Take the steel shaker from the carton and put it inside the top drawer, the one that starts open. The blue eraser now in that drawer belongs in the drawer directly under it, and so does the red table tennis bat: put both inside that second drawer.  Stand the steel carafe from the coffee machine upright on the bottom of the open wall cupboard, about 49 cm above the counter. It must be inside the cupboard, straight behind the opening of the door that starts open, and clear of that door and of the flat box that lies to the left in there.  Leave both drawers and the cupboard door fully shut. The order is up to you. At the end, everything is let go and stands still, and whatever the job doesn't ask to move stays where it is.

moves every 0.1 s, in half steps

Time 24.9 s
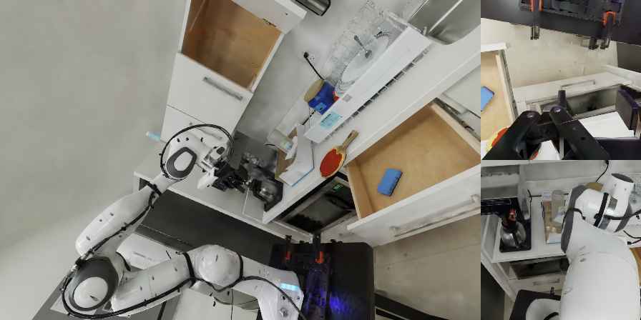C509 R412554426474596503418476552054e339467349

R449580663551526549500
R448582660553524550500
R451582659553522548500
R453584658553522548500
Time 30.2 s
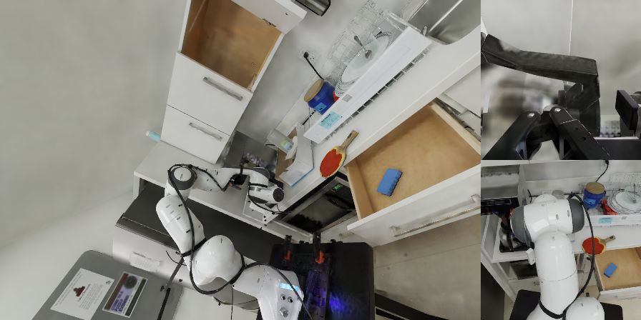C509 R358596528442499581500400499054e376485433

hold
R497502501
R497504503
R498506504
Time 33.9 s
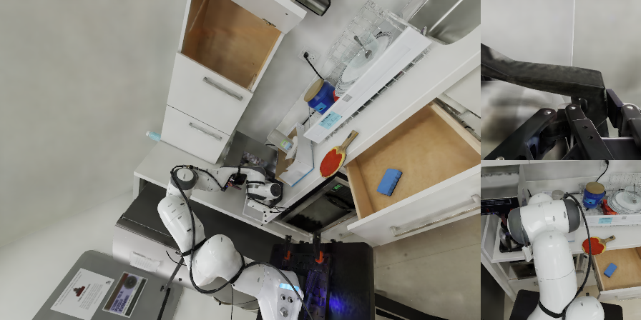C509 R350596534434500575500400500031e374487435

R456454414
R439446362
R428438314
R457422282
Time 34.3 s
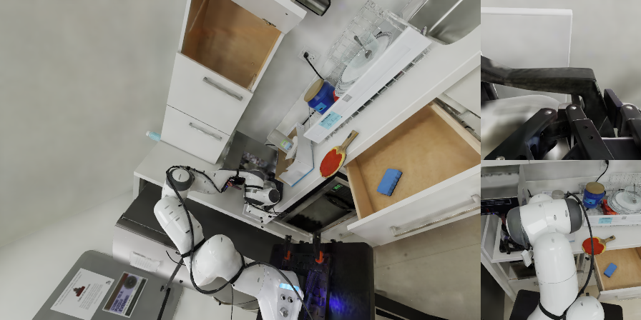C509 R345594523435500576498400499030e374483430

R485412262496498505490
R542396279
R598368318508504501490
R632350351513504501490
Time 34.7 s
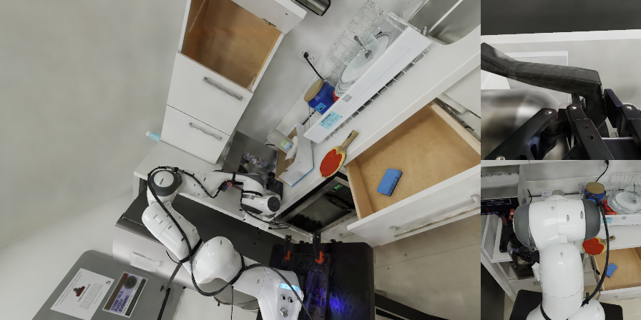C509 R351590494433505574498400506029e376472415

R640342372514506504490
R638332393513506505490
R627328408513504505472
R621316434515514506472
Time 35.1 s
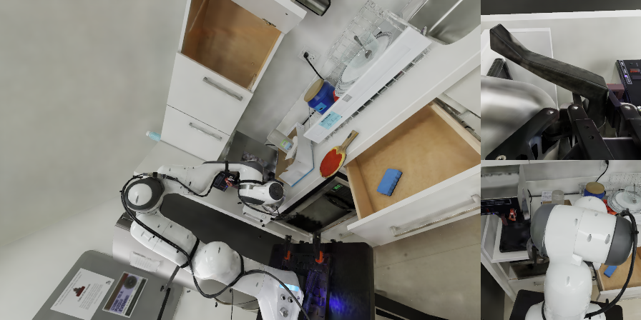C509 R376576480437506578498400506027e377465395

R619310454513522505472
R615304479514528504490
R614304491512530503490
R612306501511532500490
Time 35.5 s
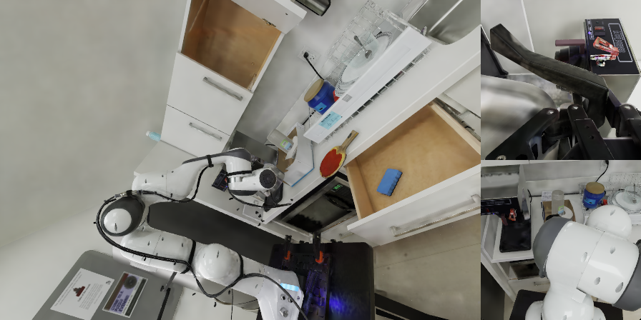C509 R398556479449504586499400504027e369461379

R614308508510534502490
R618308513510536502490
R620310513510538502490
R625312513510538502490
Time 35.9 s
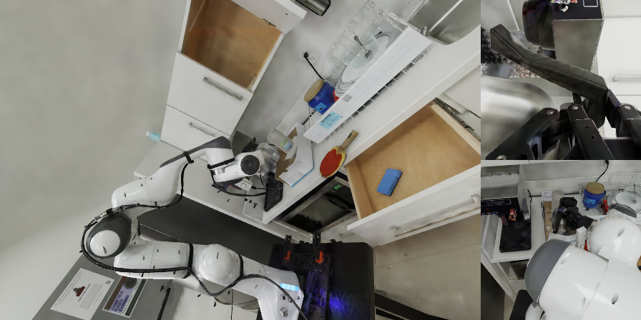C509 R418536482466505594499400505027e360461368

R627316512511538500490
R631318509511536500490
R633322508511536500490
R638326506510536502490
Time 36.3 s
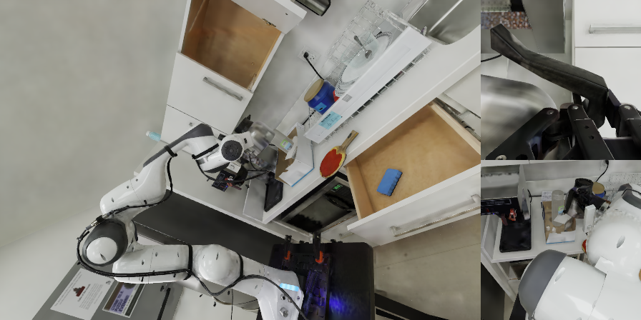C509 R439516486484504599499400504027e357461365

R643328506510534502490
R647332505509534499490
R654336506509534499490
R660342506509534499490
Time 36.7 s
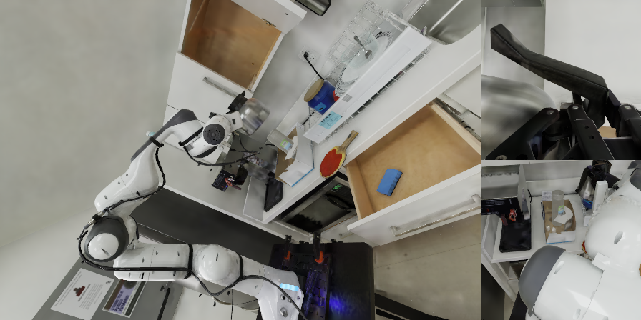C509 R460497488501503600500400503027e359461368

R664346508507534499490
R669354516507536499490
R673356527507538499490
R667372546507534499490
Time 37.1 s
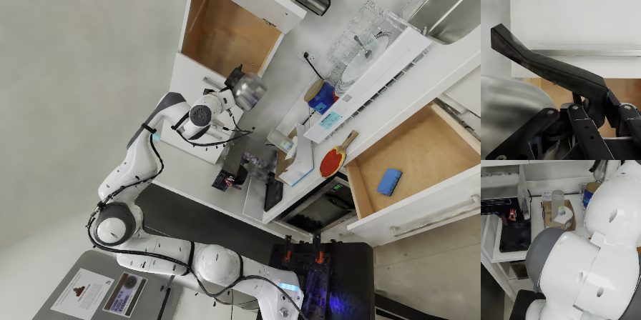C509 R483482491519503598500400503027e366461377

R663386562507528499490
R635410565507522499490
R611428561507518499490
R576440536508514497490
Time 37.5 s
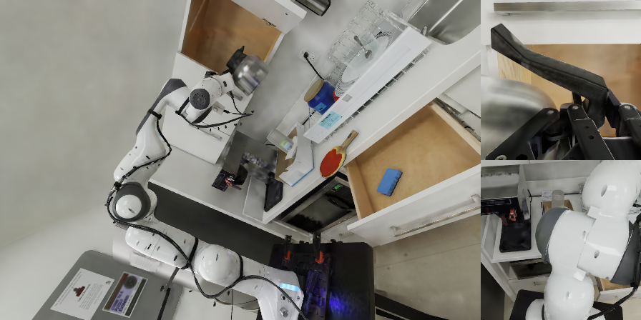C509 R500476502528504596502400503027e376464389

R547440511508510497490
R526436489508508497490
R516430478509508495490
R511428474509506495490
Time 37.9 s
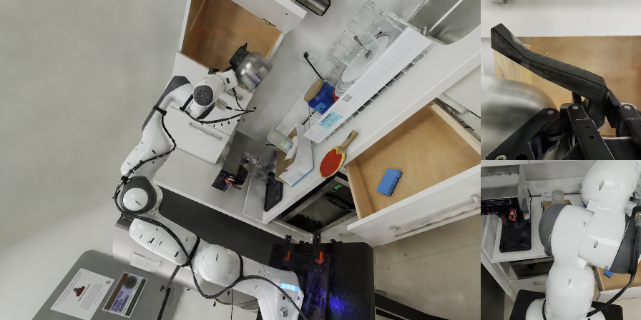C509 R504477505529504596502400503027e380465393

R509432473509506495490
R504442476508504497490
R500462480
R495484487
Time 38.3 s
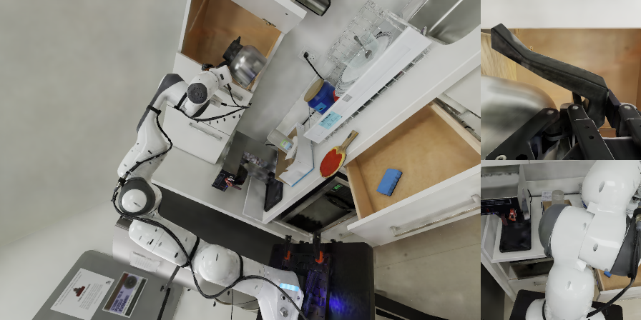C509 R506468503532500595500400500027e379465392

R496500494
R496510500
R496514500
R496512500
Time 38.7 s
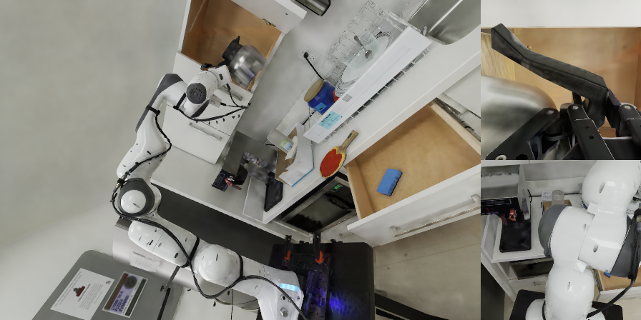C509 R506468502532500595500400499027e379465392

R496508500
R496502500
R496498500
R496496500
R496496500
R496496500
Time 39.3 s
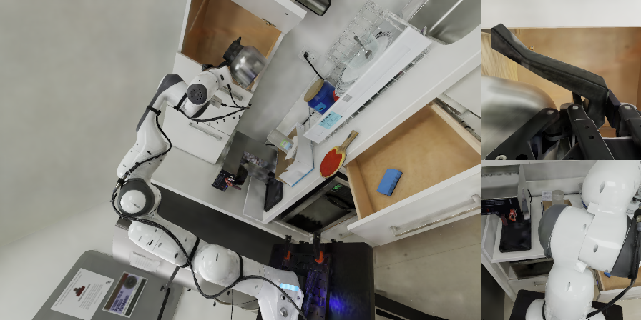C509 R505469502532500595501400500027e379465392

R497498501
R497498503
hold
hold
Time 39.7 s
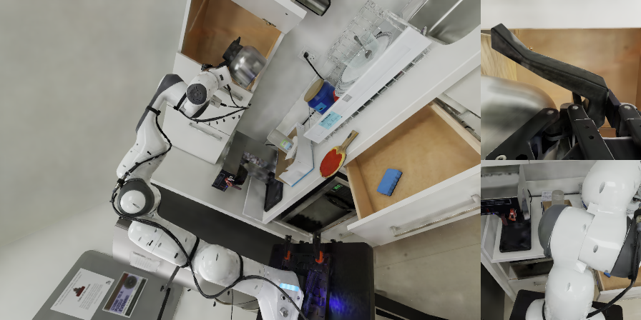C509 R505469502532500595501400500027e379465392

hold
hold
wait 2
R518486525497502492490
R535472551494504484490
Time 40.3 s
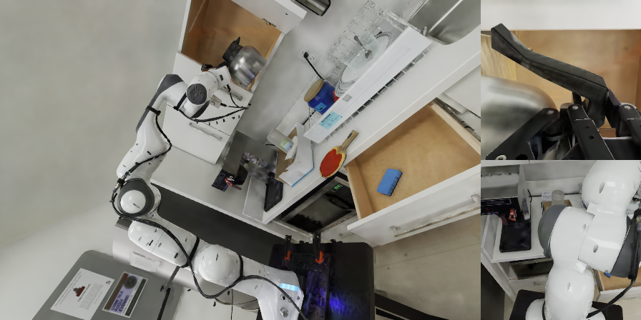C509 R505468503531499595499400500027e379465393

R558456589490506476490
R581448618488508471490
R592460638488508476490
R595472646490508483490
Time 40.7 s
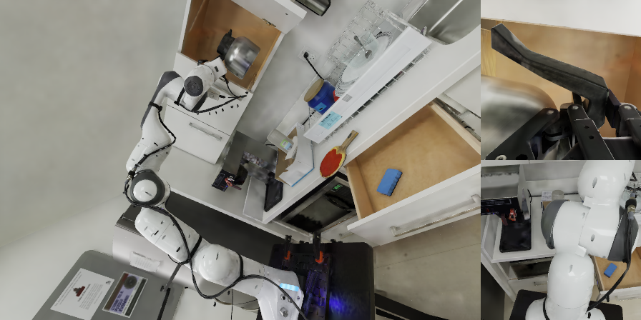C509 R510460516532498595488401502027e386470402

R591494644492508492490
R589506639495506496490
R578526619497506497490
R569540600499506497490
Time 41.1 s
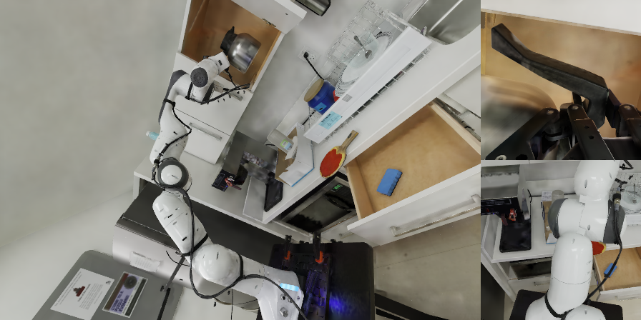C509 R517461534532500595486401505027e397483416

R563554578499508497490
R559562561499508497490
R551556543499508497490
R545548532499506497490
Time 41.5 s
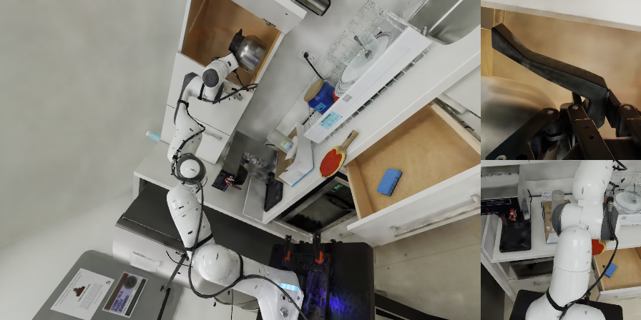C509 R521469544532501595486401505027e404495424

R540538523501506498490
R536532517501506498490
R533530514501506498490
R533532514500508500490
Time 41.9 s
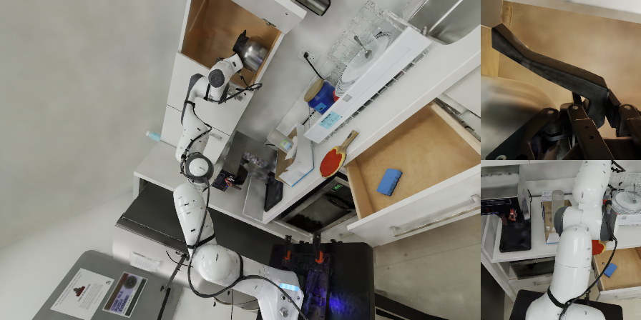C509 R523474547532500595485401505027e407502426

R528526510500508500490
R526522504500506500490
R526520500500506500490
R525520497499506502490
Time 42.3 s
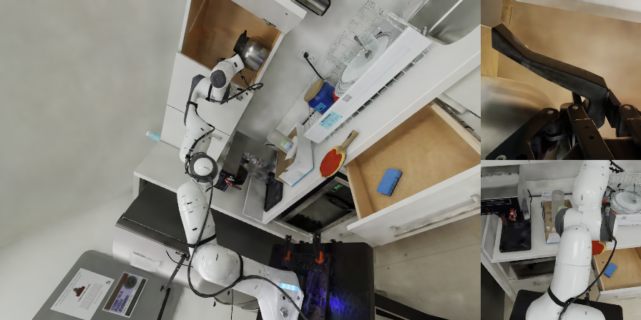C509 R523474548532499595484401505027e409505427

R526520496499506502490
R524520495499506502490
R521520496499506502490
R517518496
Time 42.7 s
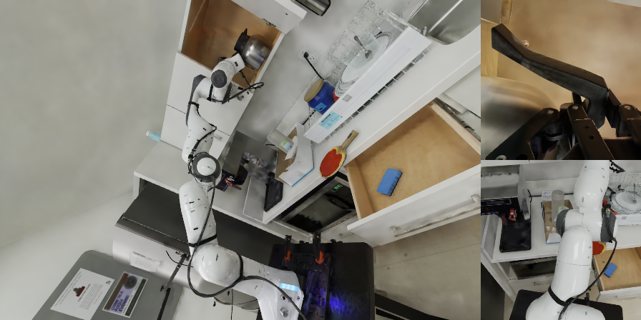C509 R525474548534499594484401505027e410507428

R512518498
R506516500
R504516502
R504516502
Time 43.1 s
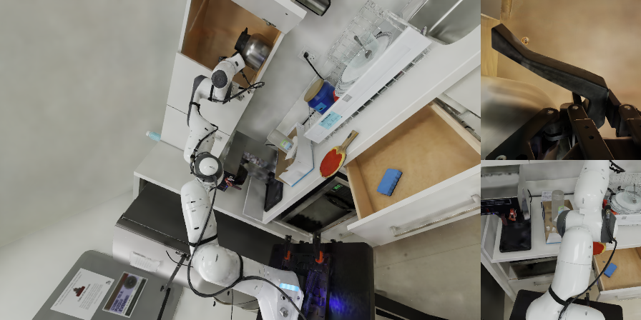C509 R526475548535499594484401505027e411509428

R502516501
R502516501
R502516501
R502514501
R502514501
R502514501
R502514501
R502514501
R502514501
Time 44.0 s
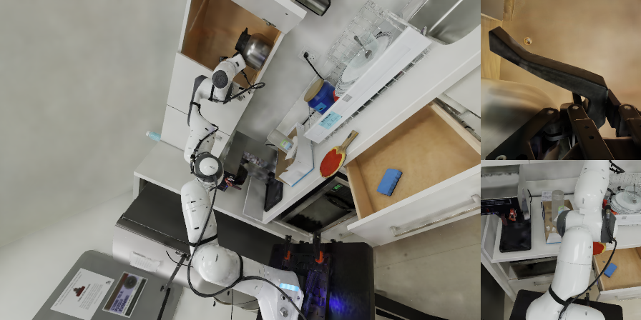C509 R526476548535499594485401505027e411509428

R500506500
hold
hold
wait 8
R501504498498500499525
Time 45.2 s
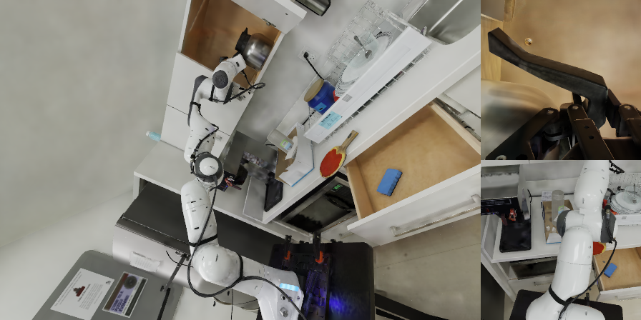C509 R526476548535499594485401505027e411509428

R501504498498500499525
R501504498498500499525
R496490498499500497518
R494482500500500496509
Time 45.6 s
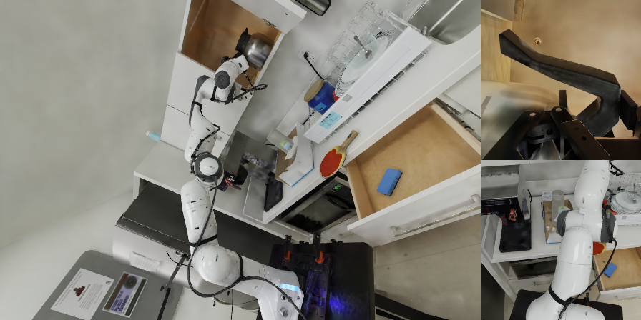C509 R527480548535501594488401506052e411509428

R492474499
R492474499
R491474501
R492480503
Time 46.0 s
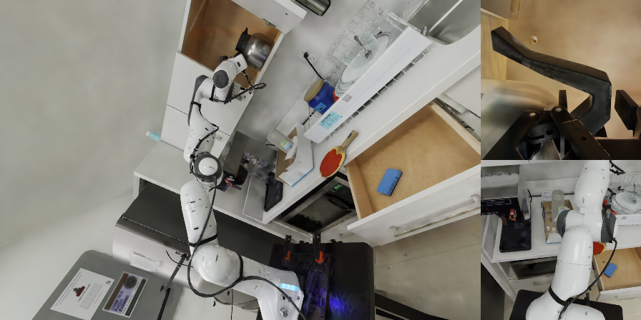C509 R527477547536501593486401506052e411508428

R494490504
R495496507
R498500506
hold
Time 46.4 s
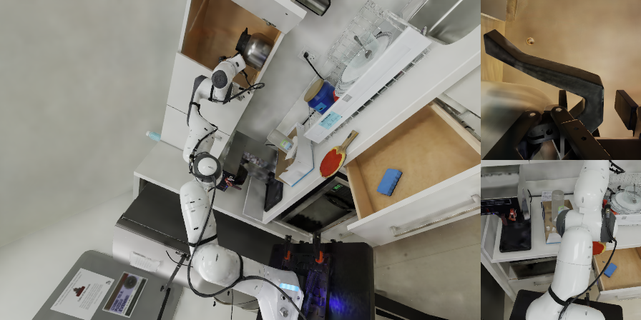C509 R526476548535500594486401506052e410508428

hold
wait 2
R502504501
R502504501
hold
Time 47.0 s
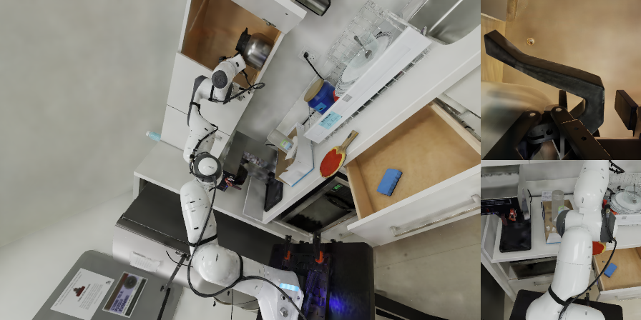C509 R526476548535500594485401506052e410508428

hold
hold
hold
hold
hold
